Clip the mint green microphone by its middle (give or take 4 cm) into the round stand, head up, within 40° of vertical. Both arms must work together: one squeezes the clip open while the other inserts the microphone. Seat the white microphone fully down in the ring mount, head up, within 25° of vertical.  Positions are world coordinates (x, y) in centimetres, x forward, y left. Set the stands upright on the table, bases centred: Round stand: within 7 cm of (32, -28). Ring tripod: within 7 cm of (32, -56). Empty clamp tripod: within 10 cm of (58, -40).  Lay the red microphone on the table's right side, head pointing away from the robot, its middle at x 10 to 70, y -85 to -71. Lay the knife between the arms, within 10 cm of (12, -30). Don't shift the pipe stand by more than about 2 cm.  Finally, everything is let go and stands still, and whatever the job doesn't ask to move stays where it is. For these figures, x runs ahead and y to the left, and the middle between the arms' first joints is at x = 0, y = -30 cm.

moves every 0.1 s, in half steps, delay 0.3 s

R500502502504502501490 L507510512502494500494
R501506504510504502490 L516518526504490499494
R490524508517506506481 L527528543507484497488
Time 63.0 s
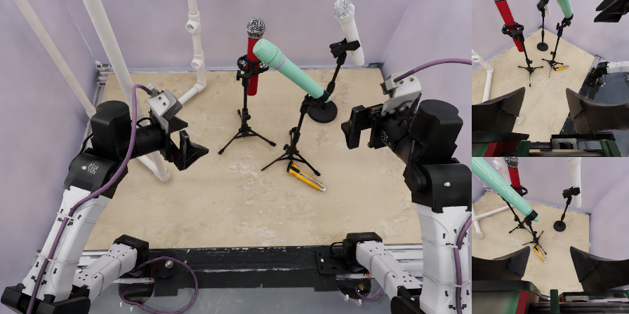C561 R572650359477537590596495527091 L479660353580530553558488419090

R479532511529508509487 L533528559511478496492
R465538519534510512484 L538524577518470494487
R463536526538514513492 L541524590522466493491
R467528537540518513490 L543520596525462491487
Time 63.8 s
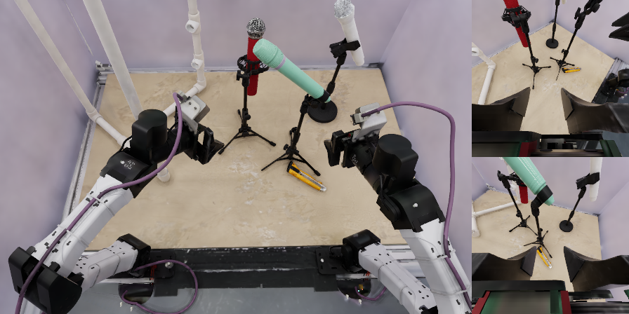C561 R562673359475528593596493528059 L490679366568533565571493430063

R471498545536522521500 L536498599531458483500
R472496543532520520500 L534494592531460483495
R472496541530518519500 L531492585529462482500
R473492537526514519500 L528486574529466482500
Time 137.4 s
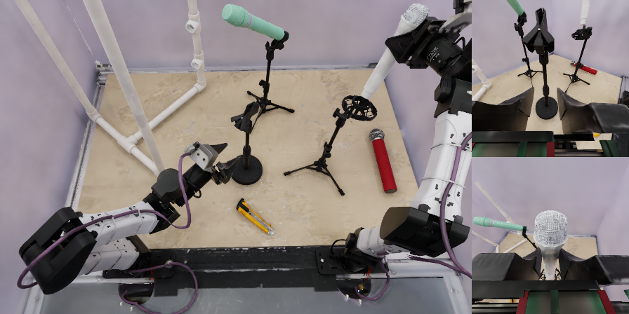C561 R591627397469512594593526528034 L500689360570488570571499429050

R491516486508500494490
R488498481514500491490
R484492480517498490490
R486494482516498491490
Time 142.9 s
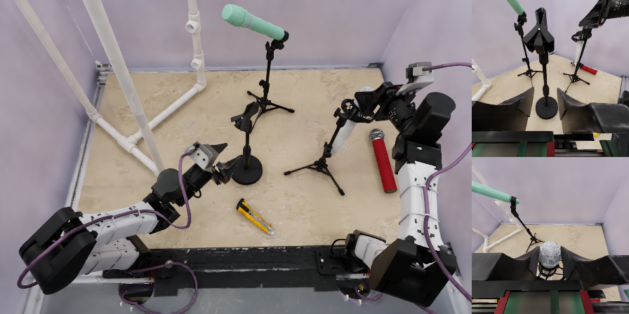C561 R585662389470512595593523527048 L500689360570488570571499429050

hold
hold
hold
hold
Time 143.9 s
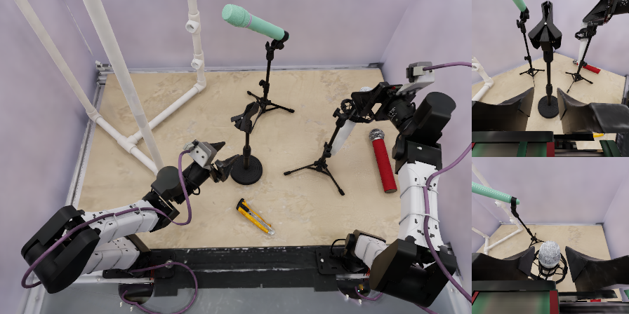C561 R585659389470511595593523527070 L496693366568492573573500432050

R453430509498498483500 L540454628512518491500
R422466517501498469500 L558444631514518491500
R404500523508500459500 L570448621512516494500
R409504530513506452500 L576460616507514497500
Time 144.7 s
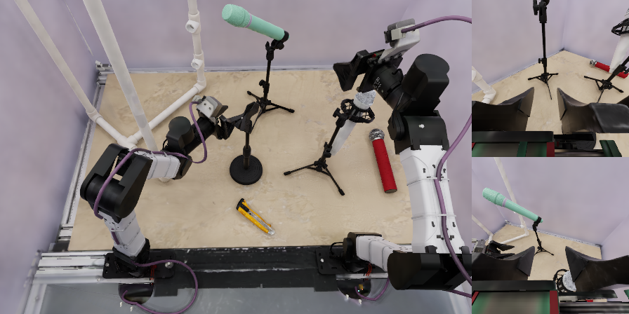C561 R561637391461507592592499539070 L503698405571495570570499429050

R425472550536516445500 L567492563495506505500
R423468550536516445500 L559492557497504505500
R419462549537514447500 L546492548497504505500
R417458546539512449500 L541490543
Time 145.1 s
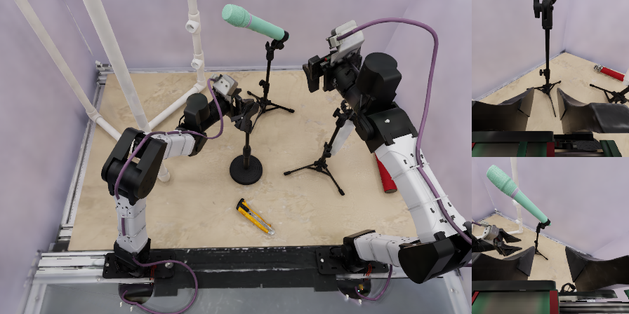C561 R544641396462508592588471539070 L513697418573498568568498427050

R422458543538512453500 L533486534
R427458540535512455500 L529484527
R436458536532510460500 L521484517
R443460532531510466500 L516482510
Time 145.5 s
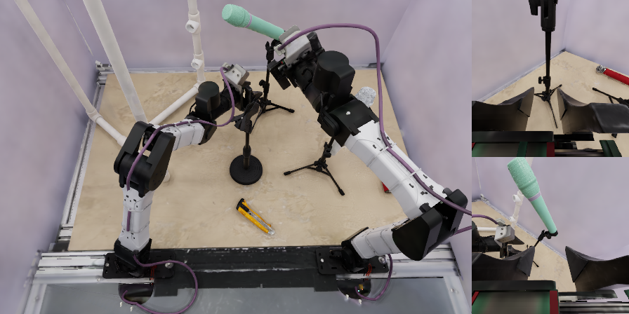C561 R530642402463506593578448535070 L518698424574501567567497426050

R452462528527508471500 L511478507
R453464524524508475500 L511474507
R461466520519506480500 L511472507506502499500
R468466515516506483500 L511472507506502499500
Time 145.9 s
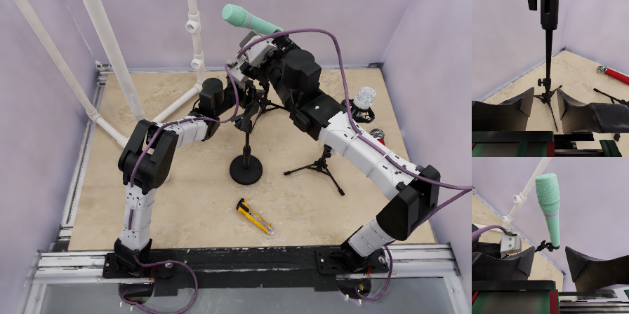C561 R517642408464502593565429526070 L520700426574504567567497426050

R484470509512506491500 L509474506506502499500
R493470504512504494500 L505486503
R498474501509504498500
R498476501506504499500
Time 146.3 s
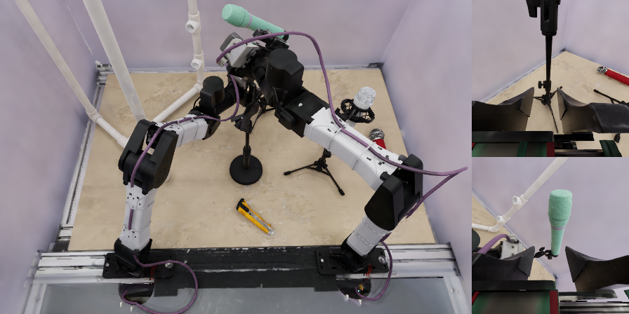C561 R511641411465500594558421521070 L521697427574502567567498426050

R496478501506502501500
R496480501
R496482499
R496488499
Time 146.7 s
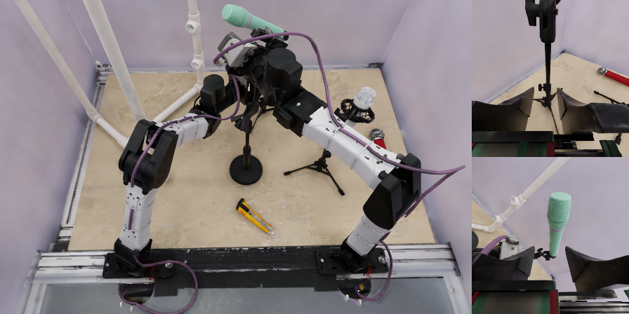C561 R512640411465498594557420520070 L521696427574502567567499426050

R498494500
hold
hold
hold
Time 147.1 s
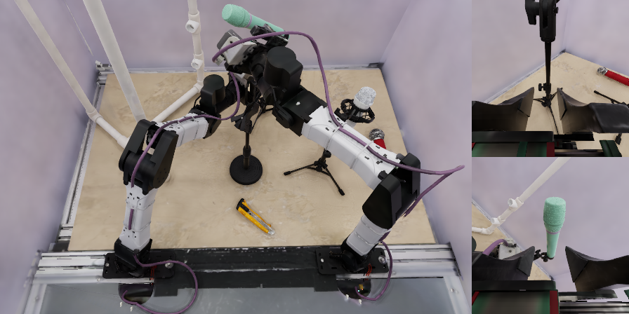C561 R511637411466496594558420517070 L521697427574502567567499426050

R497498522498502501500 L520496513
R492492543 L541490526
R488492561497502503500 L555492537
R489506565494502501500 L559500538
R495518565492502498500 L533512526495498503500
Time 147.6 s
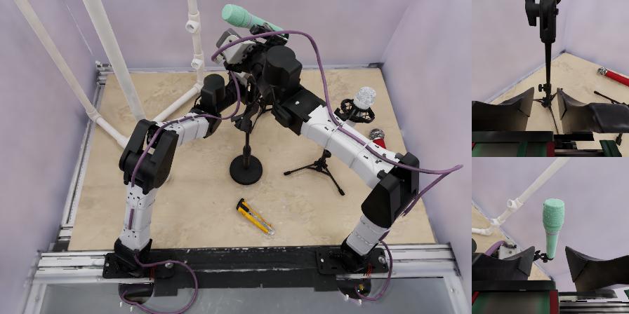C561 R510636412466495594558420516070 L522696428575501566567499425050

R496520561490502498500 L510518517493496503500
R499518541490500498500 L494516507493494503500
R503518523490498498500 L491508504496494501500
R506518510492496498500 L493504504
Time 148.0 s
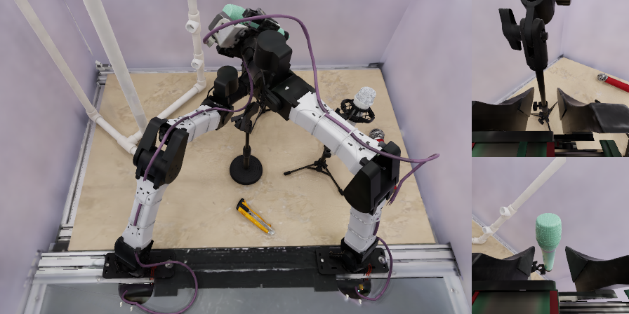C561 R507634421468492595560421514070 L532694433576500565565500424050

R509514506492498500500 L493502504
R511512507494498501500 L493502503
R511512507494498501500 L496502501
R511510505496498501460 L496500501500500500460
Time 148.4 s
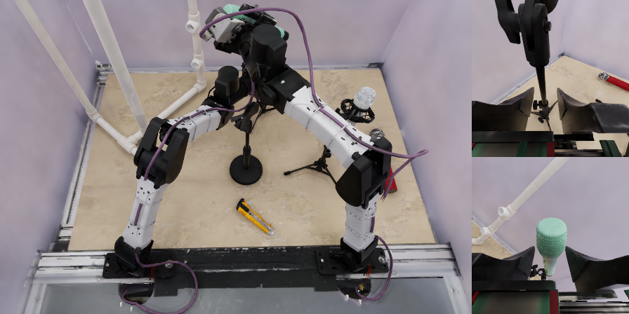C561 R505634424468494595559421515070 L531695434575502566566499425050

R506508501496498499460 L498500500500500500460
R500504498498498500460 L498500500500500500462
R499504496498500500464 L500500498500502500489
R499504496498500500465 L499500498500502500492
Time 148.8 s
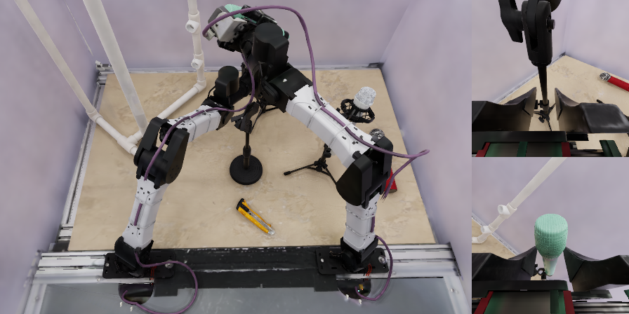C561 R507635425468496595559421516048 L531695434575502567567499425025

R499504496498500500465 L500500498500502500492
R499504496 L501500496500502500492
R494498492 L501506496
R488492491 L500512498
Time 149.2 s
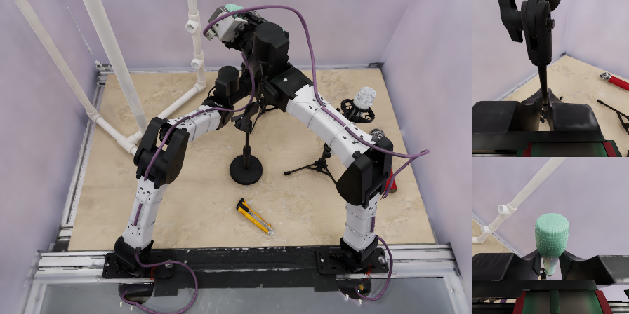C561 R507635425468496595559421517036 L531695434575502567567499425009

R482488488 L500512498
R480482487 L501512496
R473476485 L500512498
R466472486 L500512498
R459464482505500503490 L500512498
R457462482505500503490 L500512498
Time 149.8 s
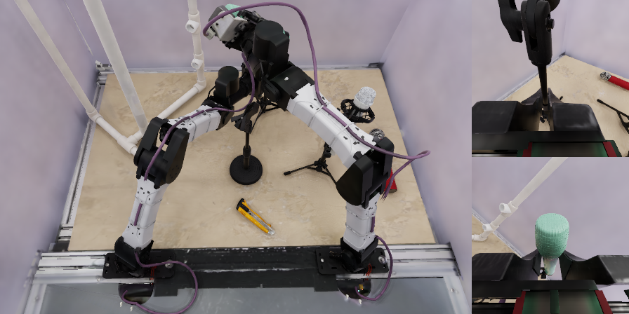C561 R507636425468499595558421519036 L531695434575501566566500425009

R471474491 L500512500
R479482495 L498512500
R480488497 L498512500
R476484496 L500512500
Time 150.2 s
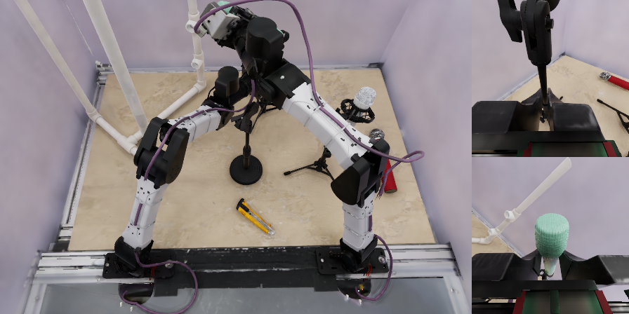C561 R502631422466498594559421520036 L531695434575501566566500425009

R475482494 L502512499
R477482493 L500512500
R479482493 L500512500
R481482495506504501490 L500512500
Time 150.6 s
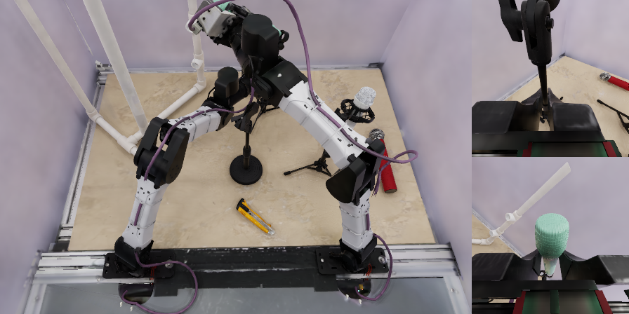C561 R499629421466498594558421520036 L531695434575500566566500425009

R482486496506504501490 L500512500
R486492499 L500512500
R490492500 L500512500
R491490502 L502510499
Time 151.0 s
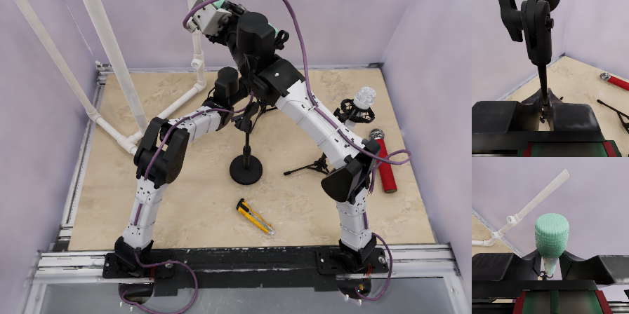C561 R497627420466498594559421520036 L531695434575500566566500425009

R492490500506504501490 L500510500
R490488500506502501490 L500510500
R492490500 L500510500
R494490501 L502510499
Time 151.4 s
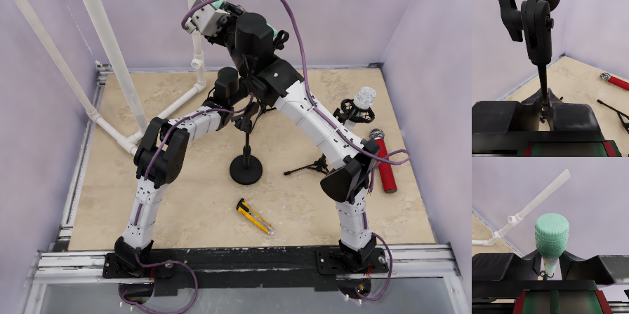C561 R497628420467499594559421520036 L531695434575500566566500425009

R500490502 L500510500
R502488500 L500510500
R502488500 L500510500
R500492500 L500510498
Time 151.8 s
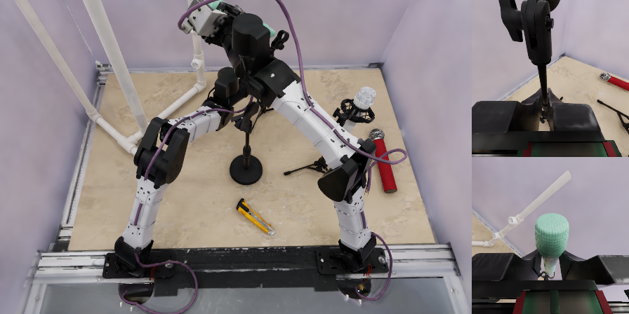C561 R496628420467498594559421519036 L531695434575500566566500425009

R500496500 L500510498
L500510500
L500510500
L500510500
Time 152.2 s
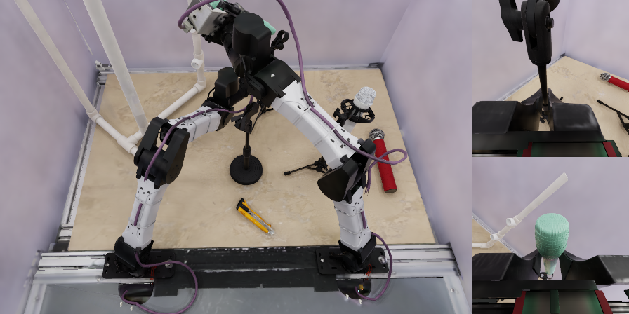C561 R496626420467496594559421517036 L531695434575500566566500425009

L500508498
L500508498
L500508498
L500510500
L500508500
L500508500
L500508498
L500508498498500501537
L500508498498500501537
L500506500498500501532
L500472502507500497500
L498470501507498497500
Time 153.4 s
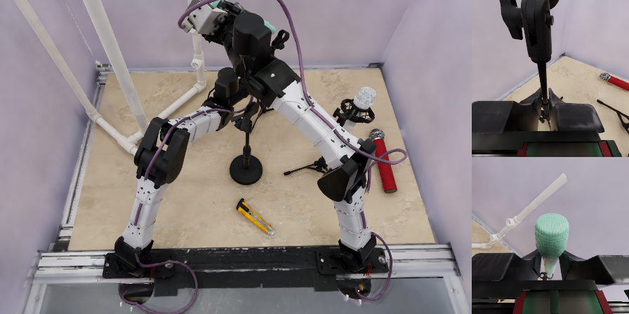C561 R496626420468496594559421517036 L531698434575502566566498425028

L500470502507498497500
L498472501507498497500
L498472501507498497500
L498472501507500497500
L486474491507500497500
L474474480507500497500
L456474459507500497500
L440476447
L427476436507498497500
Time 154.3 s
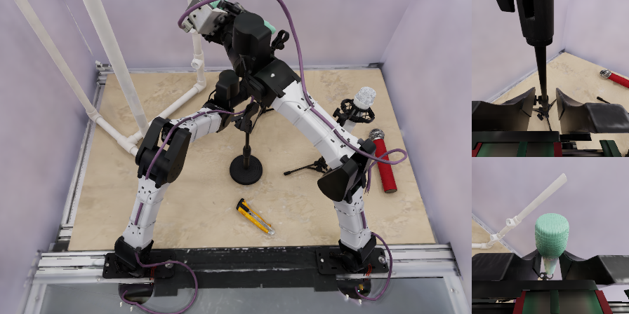C561 R496626420468496594559421517036 L531700432575503566566498425045

L419468432510500494500
L421440424519500488506
L426412421526502484506
R499500477495498503490 L429404416531502481508
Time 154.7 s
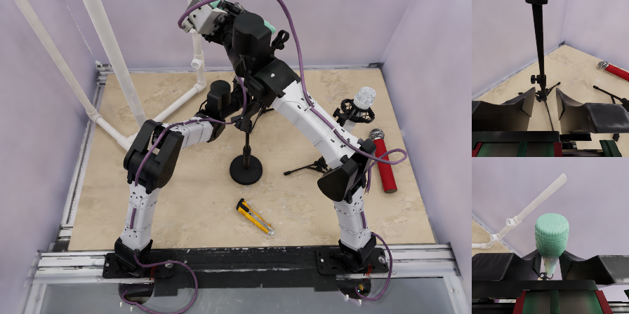C561 R496626420468496594559421517036 L521708422574512567567495426045

R500500457490494506490 L430408412531504481500
R505506425485488513490 L428418405531504481507
R517494393481482520490 L427424401529502482505
R539472378483480531490 L431416391529502480507
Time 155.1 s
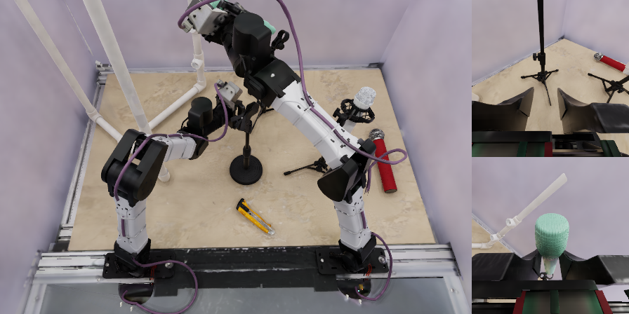C561 R495627420467497594559421518036 L510707409573510567568495427053

R549454376487480538490 L435410384532502479505
R553468387487478538490 L451396386532504479506
R548498398486476534490 L462392390532504479500
R538518414485474529490 L484384402530504478505
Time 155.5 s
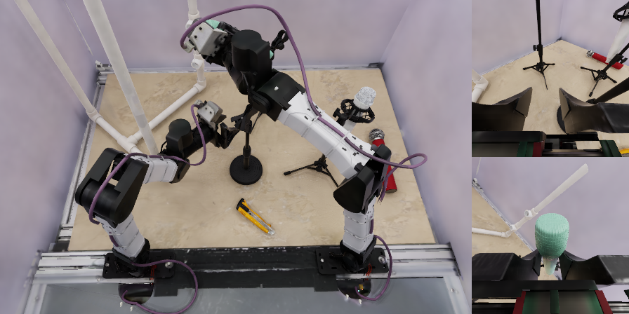C561 R497634406460508591559426533036 L497703390573504568568495427062

R534524426487474528490 L503388408527504480500
R533512438490478526490 L520400423521502482500
R533504446494480527490 L526420440513500487500
R534492459496484526490 L523442462506496491500
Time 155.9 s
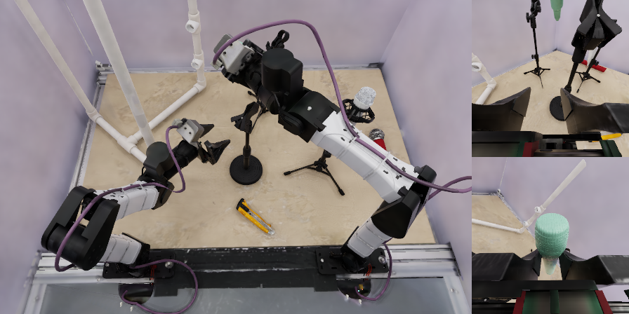C561 R504639393452513587561435544036 L492691375574491567567498426066

R531490466499488522490 L521456478504494493500
R525488471499488520490 L519456490504492493500
R523492472500490518490 L518444494508492492500
R519486480502492517490 L510440500512494493500
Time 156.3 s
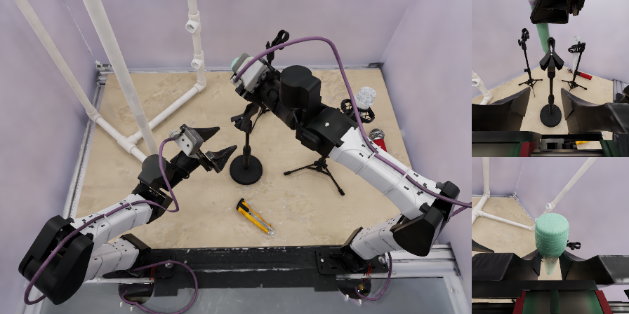C561 R509645385443516580561443555036 L497679364575482563564499423068

R515478487503496515490 L503438503514494491500
R510468492505498514490 L497446505514494493500
R509470496505498514490 L499452504514496493500
R509470496506500512490 L500452502514498493500
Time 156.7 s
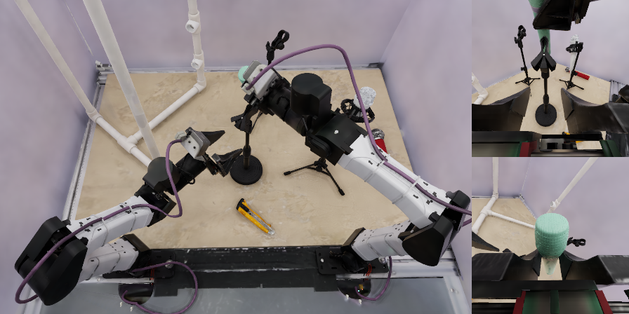C561 R511648382439516578560446559036 L500678362574483565565497424068

R511470496506500512490 L501450502514498493500
R511472496506500512490 L502454500514498493500
R507478496504500507490 L500462500512498494500
R502490499 L498478500507500496500
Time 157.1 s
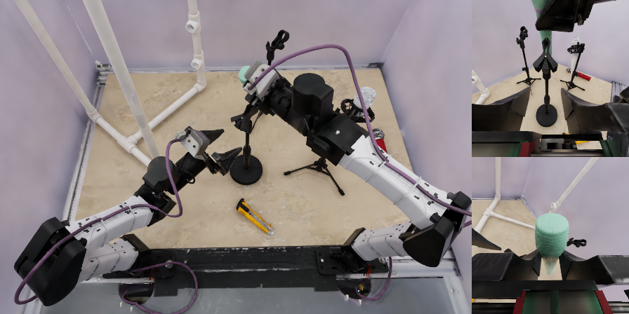C561 R511647382438515577561447559036 L499677363573482565566497425068

L498490501
R496510501 L498496501
R498510501
R498510501
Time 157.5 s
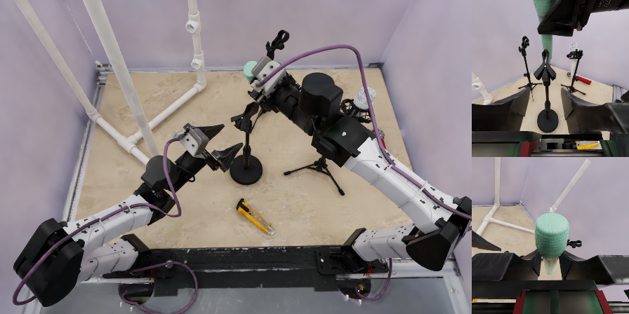C561 R513643381438510578563448557036 L500673363573477565566499425068

R498508501 L502504500
R498510501 L502504500
R498508501 L502504500
R498508501 L500504500
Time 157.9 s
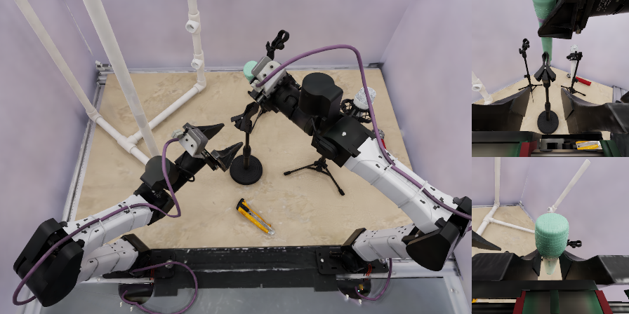C561 R512643381438510578563448557036 L500672363572476565566499425068

R498508501 L502504500
R498508501 L502504500
R498508501 L502504500
R498506501 L500504500
R498508501 L500504500
R498506501 L502504500
L500504500
L500504500
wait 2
L508498510
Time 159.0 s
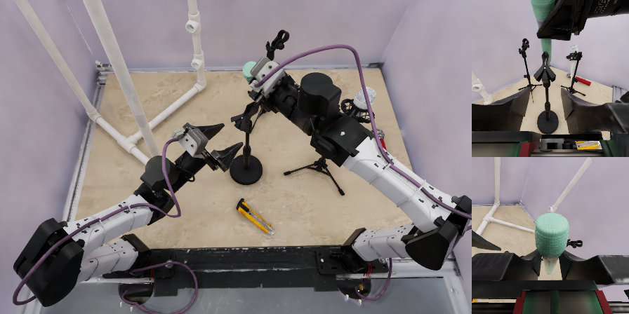C561 R512644381438511578563448558036 L500672363573476564566499425068

L515490522
L524486528
L526482529
L523486526
L522488521500502500500
L515490514
L514490511
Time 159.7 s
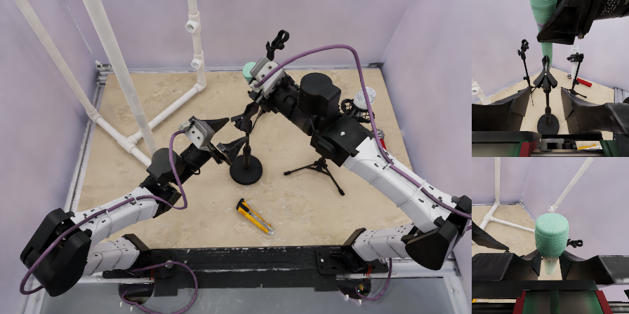C561 R512644381438511578563448558036 L503670367573477564566499425068

L512490509
L516492512
L512496509
L509496504
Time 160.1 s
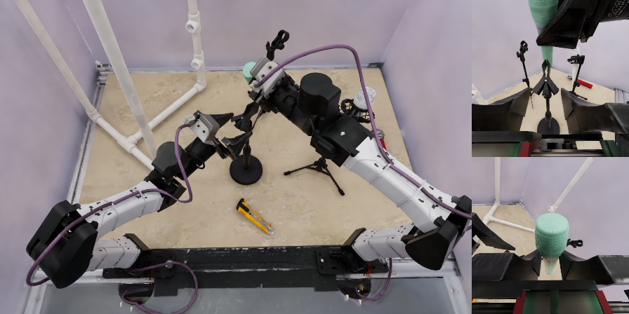C561 R512644381438511578563448558036 L506669369573477564566499424068

L504496499
L502494499
L502496499
L502496499500500498489
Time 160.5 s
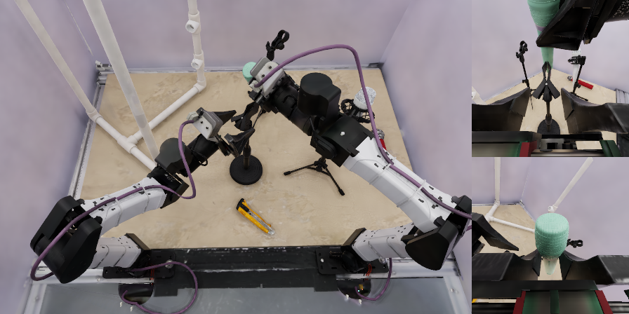C561 R512644381438511578563448558036 L507669371574478564565499424068

L502496499500500498489
L502496500500498498492
L500496502
L497496503
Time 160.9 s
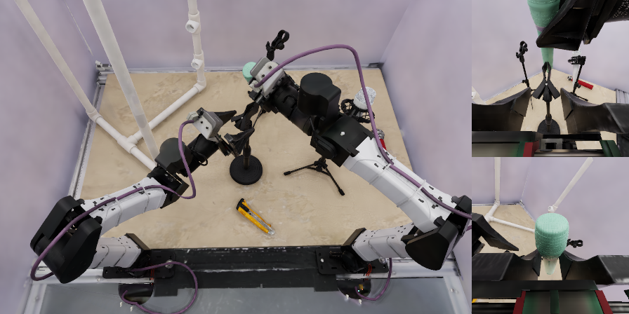C561 R512644381438511578563448558036 L508669371574477563565499424058

L497496503
L495498503502498499488
L496500501500498500488
L492500500502498500481
L493502496502498499484
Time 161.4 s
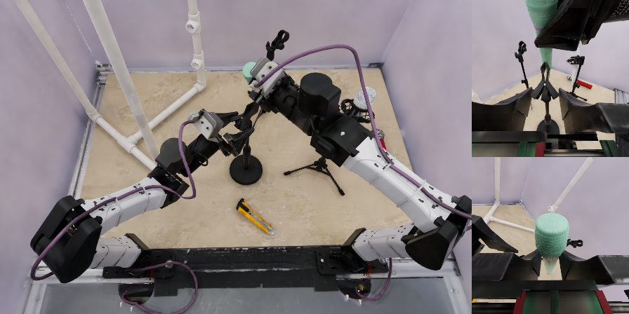C561 R512644381438511578563448558036 L508669370574477563565499424056

L489502495502498499477
L488502491502498499484
L487500493502498499462
L490500491502500499469
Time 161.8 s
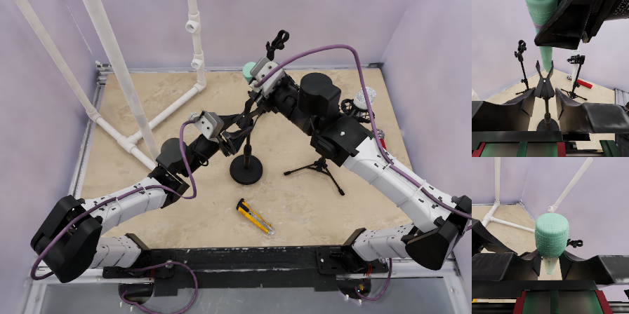C561 R512644381438511578563448558036 L508669371574478564565499424041

L490498491504500499475
L490498491504500499475
L490498491504500499475
L490498491
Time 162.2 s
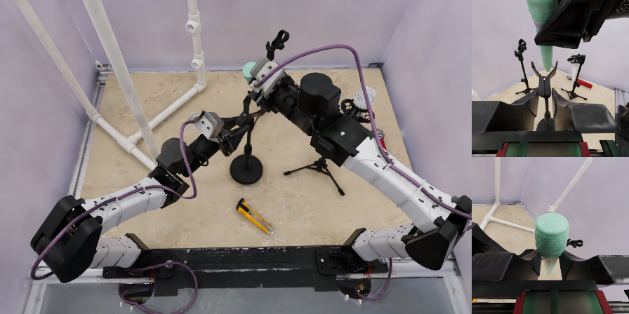C561 R512644381438511578563448558036 L508670371574479564565499424026

L492498492
L495496497
L498496500
L500496500
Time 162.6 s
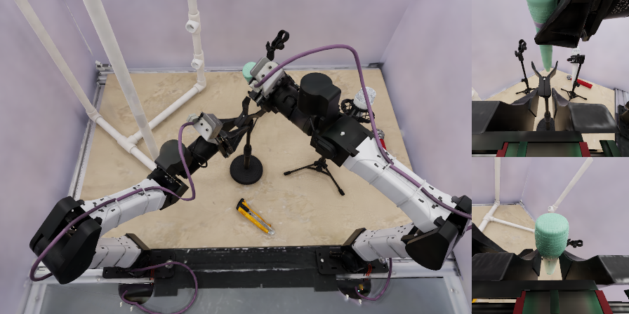C561 R512644381438511578563448558036 L507670370574478564565499424026

L500496500
L500496500
L500496500
L500496500
L498496501
L498496501
L498496501
L500496502
L500496502
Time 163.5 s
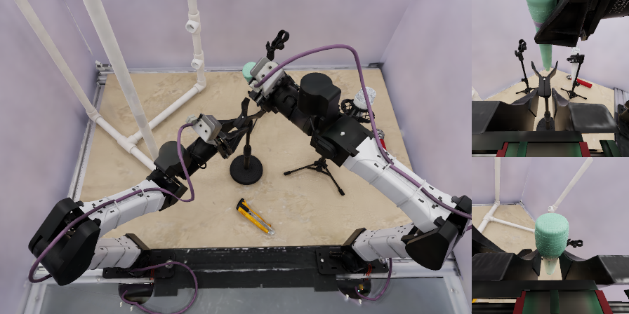C561 R512644381438511578563448558036 L507670369574478563565499424026

L500496502
L500496502
L500496502
L500496502
L500496502
L500496502
L500496500
L500496502
L500496500
L500496500
L500496500
R489506493 L500496502
R479512485504500501490 L500496502
R472522479
R465530473
R479530483
R485526486
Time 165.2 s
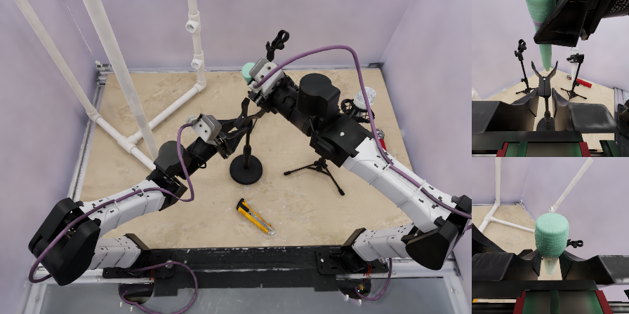C561 R510644380437510577562448558036 L507670369574478563565499424026

R489522487
R487526485
R489524487
R492520490
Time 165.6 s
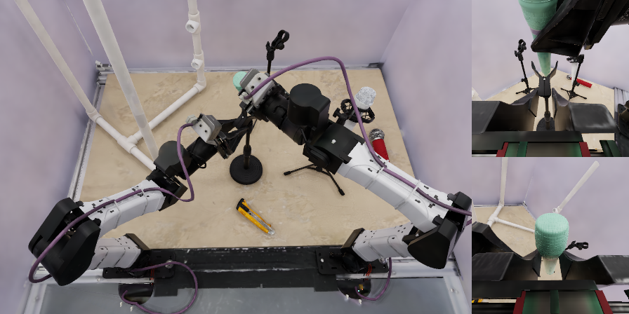C561 R506647377437510577562447558036 L507670369574478563565499424026

R494518490
R490522489
R489526487
R489524487
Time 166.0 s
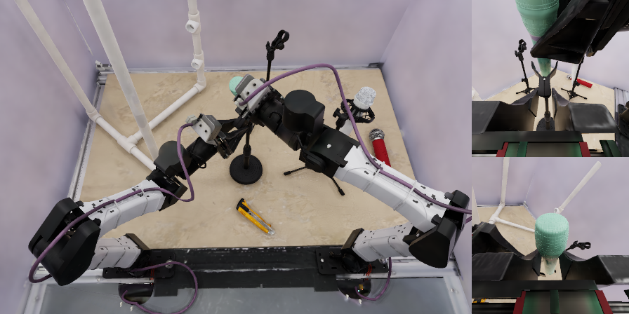C561 R505648375437510577562447558036 L507670369574478563565499424026

R492522490
R497520495
R499518498
R500518498
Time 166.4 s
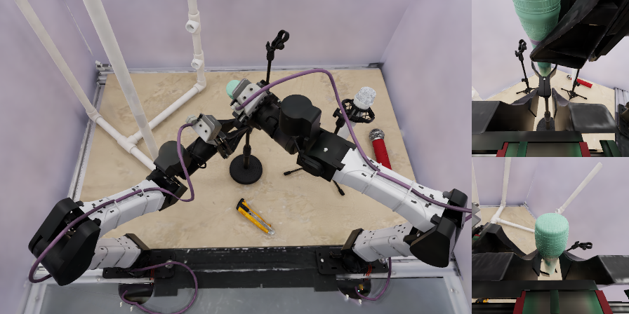C561 R503649374437509577562447557036 L507670369574478563565499424026

R500520498
R499520498
R499516498
R499506496
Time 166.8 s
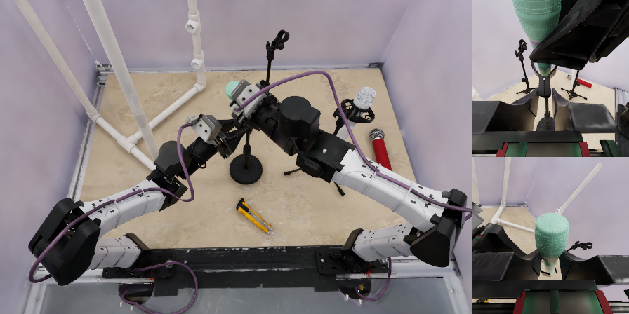C561 R503650374437509577563447557036 L507670370574478563565499424026

hold
hold
hold
hold
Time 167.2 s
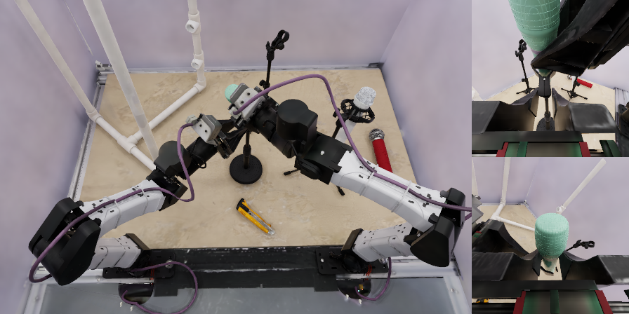C561 R503652373438510578562446557036 L507670370574478563565500424026

hold
hold
L500498498500500498514
L500498498500500498508
L500498500500500498507
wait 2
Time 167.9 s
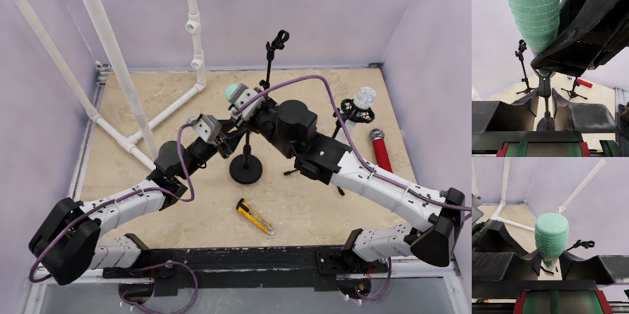C561 R503652373438510578563446557036 L507669370574477563565500424038

hold
L500502498496502499521
L500502498496500499521
L500506498496502499516
